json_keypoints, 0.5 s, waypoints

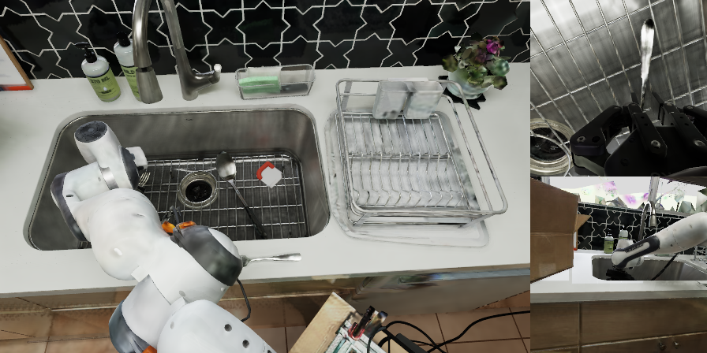R 789 -113 -198, 9 4 -99, 92 37 10, 25. Camera 154 -13 741, 33 -40 -86, -76 -65 1
{"arm": {"points": [777.5, -117.4, -78.3, 768.0, -121.0, -199.9, 809.4, -104.3, -195.4]}}

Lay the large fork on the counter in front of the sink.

{"arm": {"points": [776.9, -118.0, -80.2, 779.0, -116.8, -200.6, 797.4, -109.4, -198.5]}}
